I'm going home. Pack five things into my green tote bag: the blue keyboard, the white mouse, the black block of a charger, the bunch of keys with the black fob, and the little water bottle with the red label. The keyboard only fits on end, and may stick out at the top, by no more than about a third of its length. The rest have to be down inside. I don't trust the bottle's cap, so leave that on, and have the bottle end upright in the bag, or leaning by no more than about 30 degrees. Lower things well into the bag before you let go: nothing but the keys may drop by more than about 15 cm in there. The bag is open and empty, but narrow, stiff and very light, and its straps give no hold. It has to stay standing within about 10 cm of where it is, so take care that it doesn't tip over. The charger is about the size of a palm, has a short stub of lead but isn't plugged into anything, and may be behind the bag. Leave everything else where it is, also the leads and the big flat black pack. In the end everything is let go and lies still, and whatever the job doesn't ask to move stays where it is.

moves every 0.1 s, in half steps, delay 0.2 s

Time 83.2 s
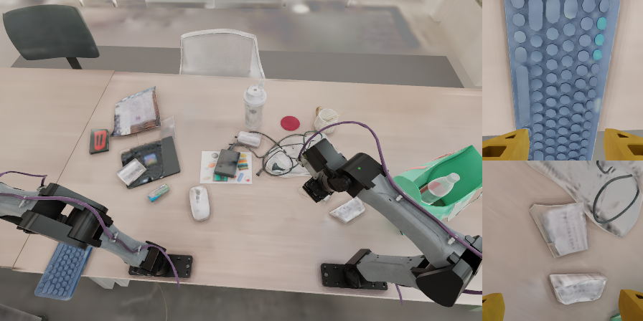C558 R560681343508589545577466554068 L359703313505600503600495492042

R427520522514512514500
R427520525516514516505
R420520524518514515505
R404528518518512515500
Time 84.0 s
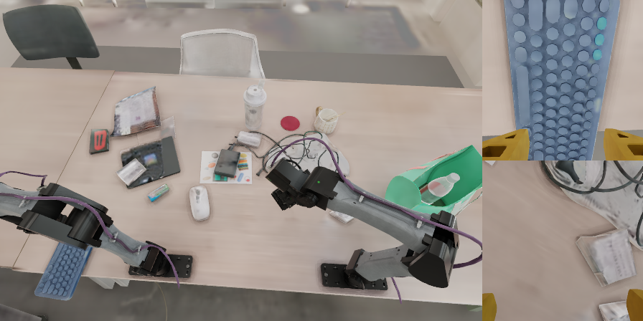C558 R539689341503586552583469546078 L359703313505600503600495492042

R423526511514510514500
R423524514516512516505
R418520514519514518505
R402528512519512518500
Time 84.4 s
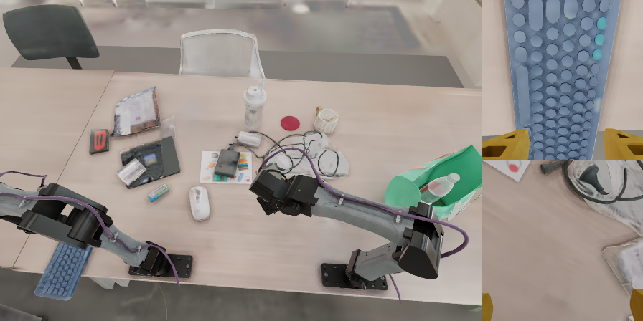C558 R528694339500583555586472542083 L359703313505600503600495492042

R418520514516510516500
R415512515517510520505
R408504514519512524505
R391512508522510526500
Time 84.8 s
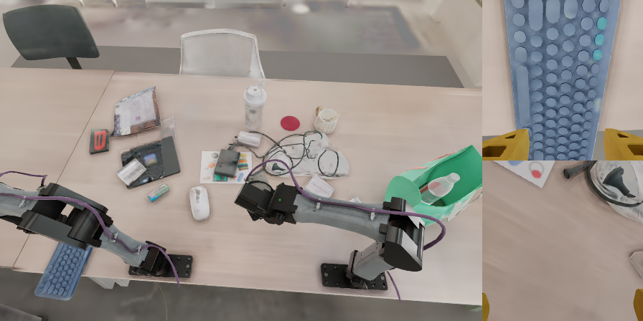C558 R520700338500582558588472539087 L359703313505600503600495492042

R409510510518510523500
R412512512518510523500
R405510514519512524500
R390514510521512525500
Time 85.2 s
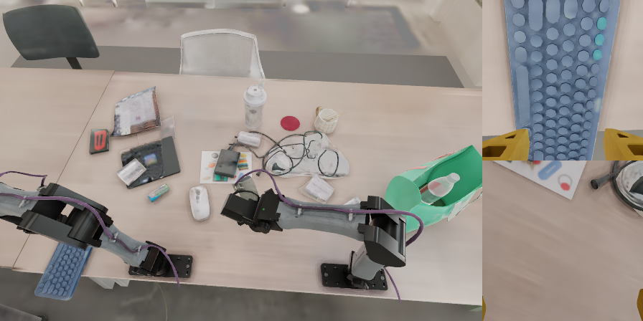C558 R510704336497579562590476536089 L359703313505600503600495492042

R410514508517508520500
R414516506517508520500
R412518505519510521500
R395524501519510524500
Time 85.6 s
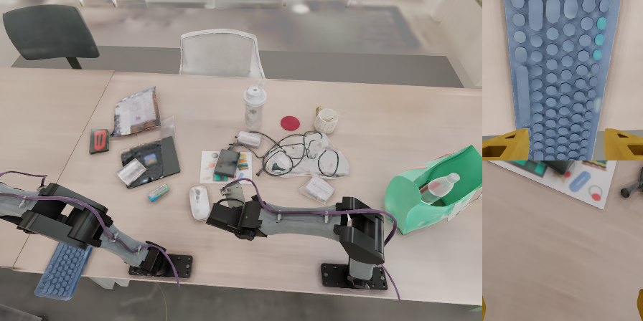C558 R499708335494575566593480532089 L359703313505600503600495492042

R413522501517508520500
R418522502517508520500
R412520505518510523500
R400522505519510524500
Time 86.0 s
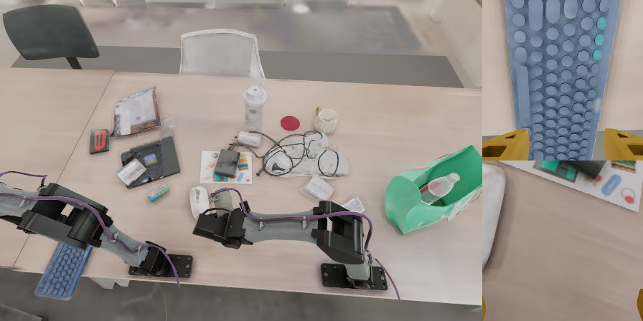C558 R487713333491571570595485528089 L359703313505600503600495492042

R415522502517508520500
R429524501514508517500
R441520502516508516500
R441518502514508517500
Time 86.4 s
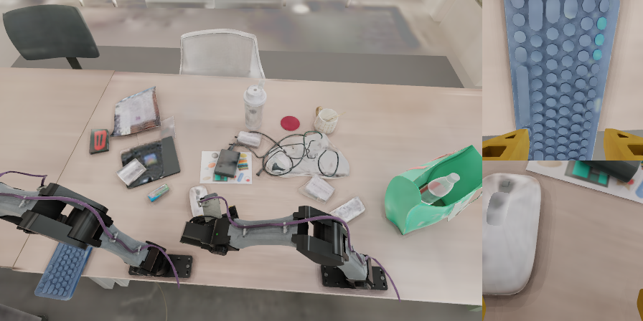C558 R478717331488567573596489526089 L359703313505600503600495492042

R446520502514506514500
R452518501513504513500
R456516502512504510500
R461514503511504509500
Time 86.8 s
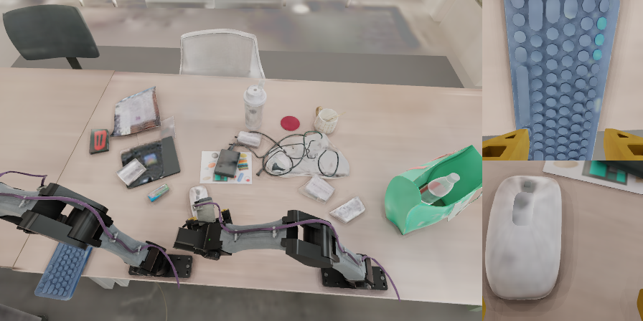C558 R472719330486564575597493523089 L359703313505600503600495492042

R461514503511504509500
R463516503511504509500
R465518502509504508500
R469516503509502508500
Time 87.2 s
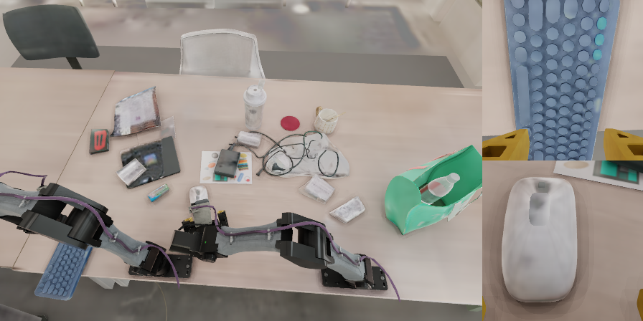C558 R469720330486563577597495522089 L359703313505600503600495492042

R473512504508502506500
R478510505509502505500
R479510506509502505500
R479510506507502504500
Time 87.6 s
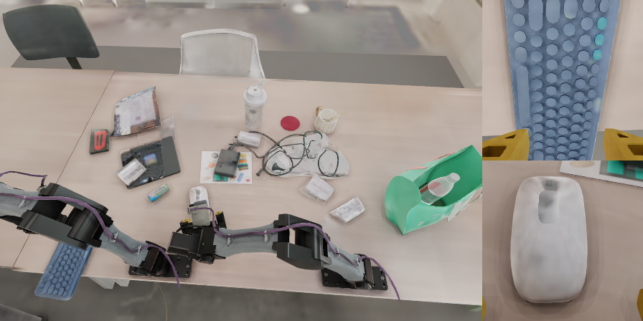C558 R468721330485562577597496522089 L359703313505600503600495492042

R479512503507502504500
R483510501505502504500
R490506502
R495498503
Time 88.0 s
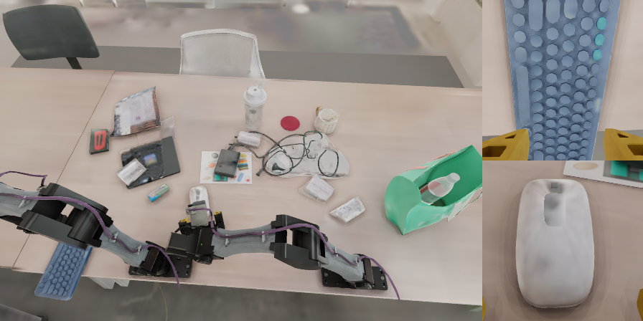C558 R466723330485560579598496521089 L359703313505600503600495492042

R496494505
R499498502
hold
hold
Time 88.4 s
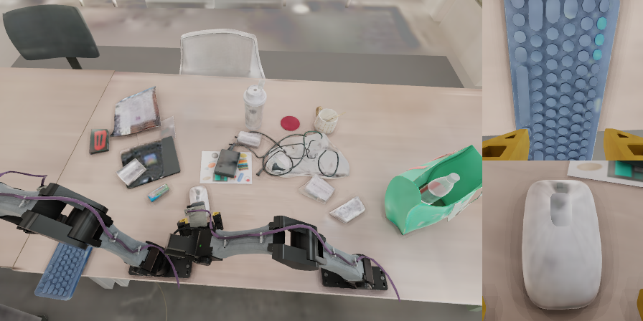C558 R465722330484559579598498521089 L359703313505600503600495492042

hold
R501514514501496498500
R499528526501494498500
R501536533500492497500
R506544536498492493500
R506542539496494492500
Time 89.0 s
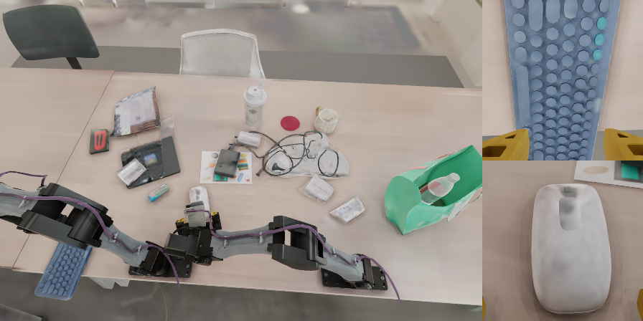C558 R463723331481557580597501522089 L359703313505600503600495492042

R503538537496494492500
R502534523495492491500
R503528513494492492500
R503522505494492492500
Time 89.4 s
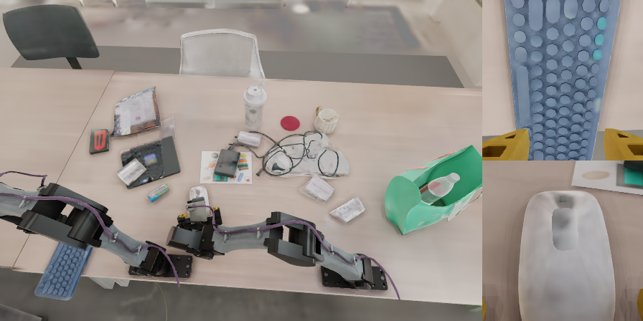C558 R463726337482556581598500522089 L359703313505600503600495492042

R503520505495494493500
R505518504495494493460
R506518505495494493460
R507518504494496495474
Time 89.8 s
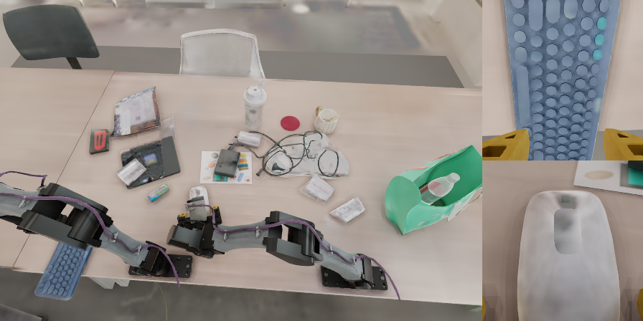C558 R463726337481556580597499523065 L359703313505600503600495492042

R509518502494496495483
R508516499494498495483
R508516499494498495483
R511492496494498495490
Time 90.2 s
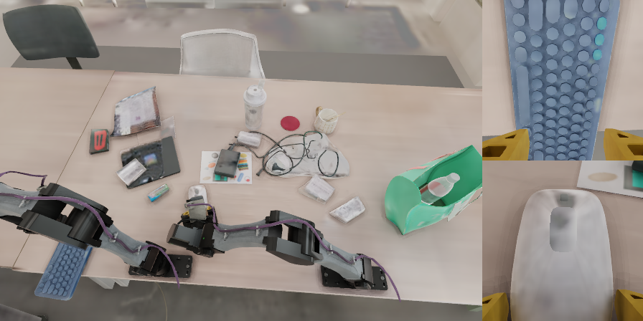C558 R462726338480556580597499524061 L359703313505600503600495492042

R511468493494498495490
R525434495492500494490
R535402495492500494490
R572382498491500489490
R603368505492502491490
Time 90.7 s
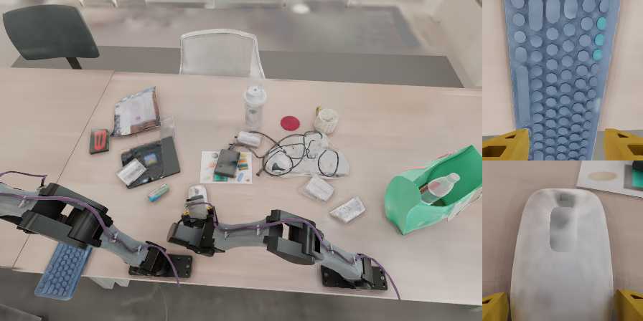C558 R466724337482562577597496526061 L359703313505600503600495492042

R580382507
R566386511500504500490
R559402508500502500490
R576410503498500496490
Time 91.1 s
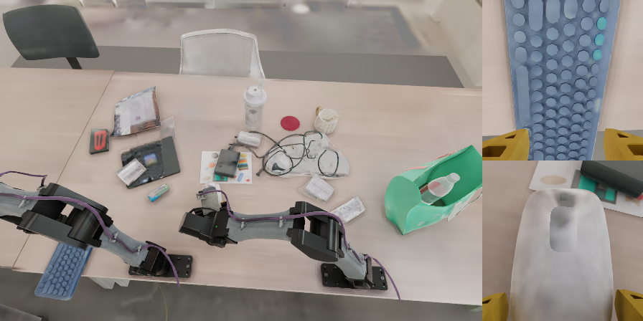C558 R477714339486566574597493525061 L359703313505600503600495492042

R561414505
R562404507504502501490
R563404506504500501490
R580404504501500498490
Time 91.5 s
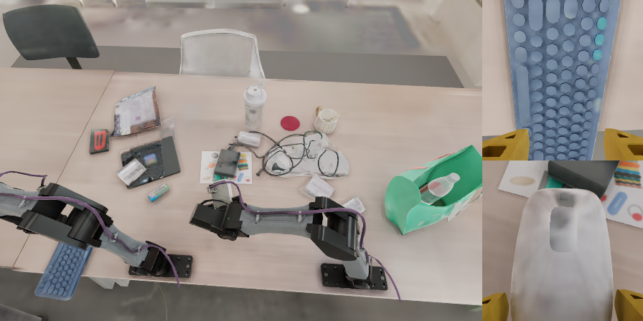C558 R487709340489570570596490525061 L359703313505600503600495492042

R564412504
R563410506503500500490
R567414504501500498490
R583414504501500496490
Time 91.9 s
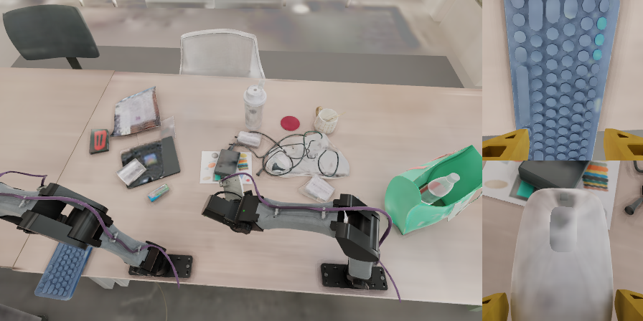C558 R497703341491573568596488525061 L359703313505600503600495492042

R569420505
R570420504504500498490
R572422501503498497490
R587420502501500496490
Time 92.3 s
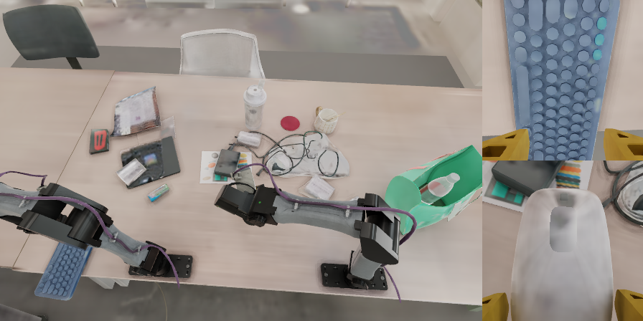C558 R507697342493575565596487525061 L359703313505600503600495492042

R571424502
R571424499503500497490
R576430496502498494490
R591430498501498493490
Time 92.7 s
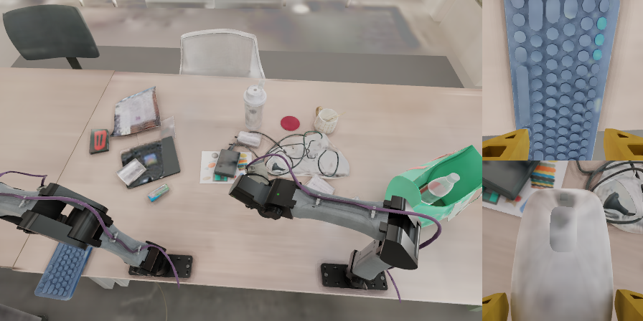C558 R517690343495578563596485525061 L359703313505600503600495492042

R576434496
R575432495503498497490
R578434495501498496490
R591432498501498493490
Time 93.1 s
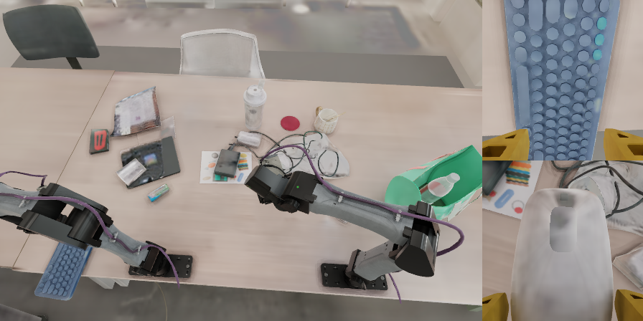C558 R528685343498580561595483526061 L359703313505600503600495492042

R574436496
R572434492504496495490
R576434490504496495490
R589428494503498497490
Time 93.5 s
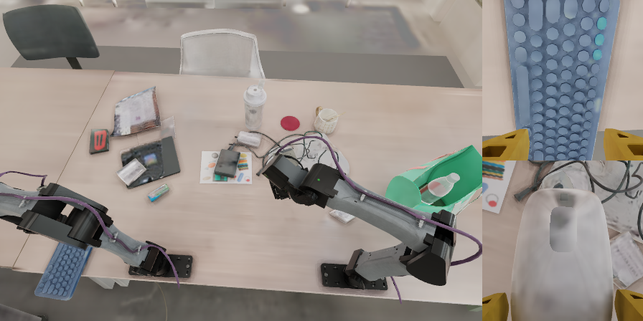C558 R539681344501582557594480526061 L359703313505600503600495492042

R572430492506498500490
R570428488507496498490
R570426488505494497490
R584418490505496497490
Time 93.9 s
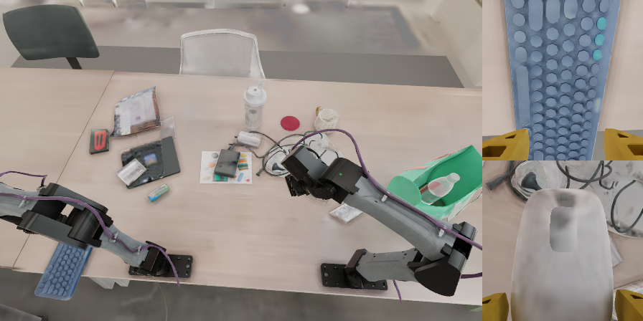C558 R550677344505584554594478527061 L359703313505600503600495492042

R566422490508498499490
R567422486508496499490
R570426485507494498490
R587422487507496498490
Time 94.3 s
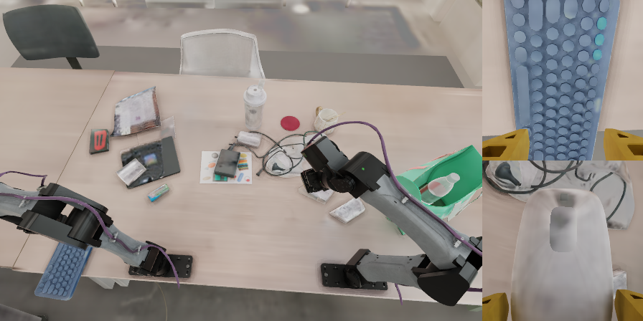C558 R561672344507586551593476527061 L359703313505600503600495492042

R565428484510496498490
R562428479510494498490
R566430477508492496490
R583426478508496494490
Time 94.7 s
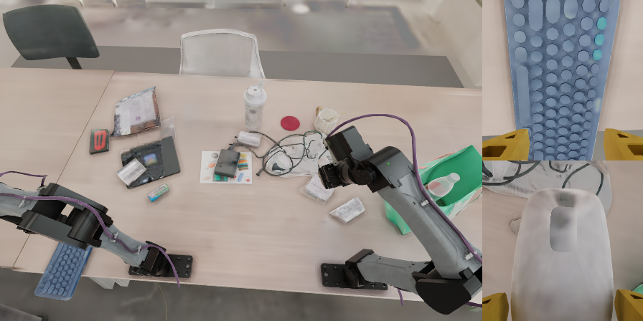C558 R572667344510587549593475526061 L359703313505600503600495492042

R563430477509494495490
R557430472511490493490
R561432470511490493490
R578428469509494492490
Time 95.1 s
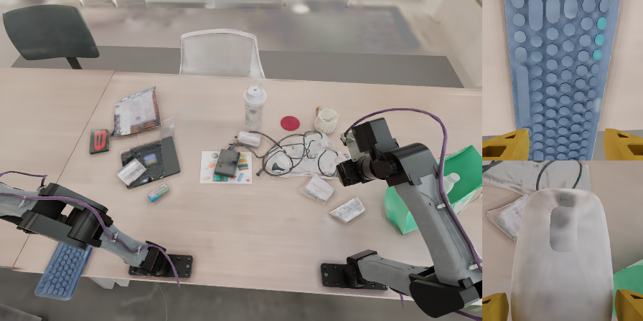C558 R583663343513588546593473526061 L359703313505600503600495492042

R556434471511492493490
R551434470512490492490
R555438468509490489490
R572434467509494489490
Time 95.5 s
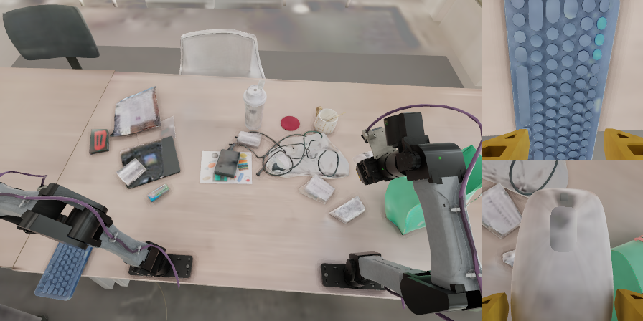C558 R595658341515588544592471525061 L359703313505600503600495492042

R552440473509492489490
R545448475507488488490
R549452476505486488490
R567446473506492487490
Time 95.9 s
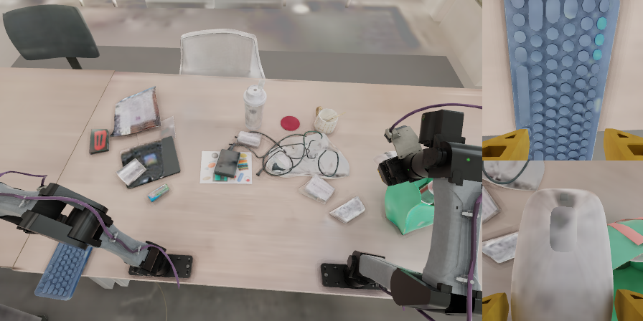C558 R607653338519588543592468523061 L359703313505600503600495492042

R546450479509490486490
R541454477509486486490
R546454473507486485490
R564450470507492482490
